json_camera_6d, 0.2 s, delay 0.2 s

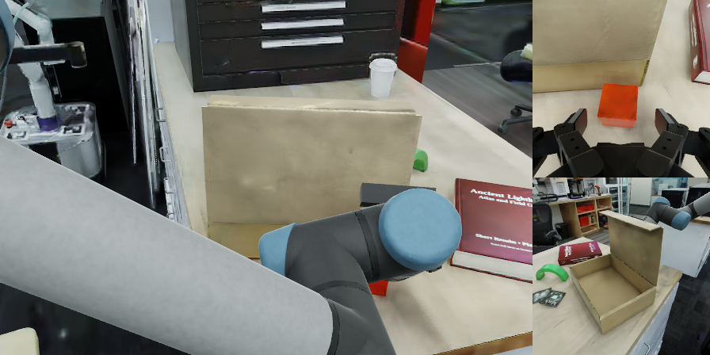R 170 127 738, 8 28 96, 99 7 -11, 76. Camera 574, 0 -85 -53
{"arm": {"position": [0.170, 0.127, 0.738], "rotation": [0.097, -0.957, 0.272, 0.992, 0.070, -0.106], "gripper": 0.076}}

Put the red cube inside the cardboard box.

{"arm": {"position": [0.164, 0.136, 0.747], "rotation": [0.165, -0.951, 0.261, 0.974, 0.116, -0.194], "gripper": 0.077}}
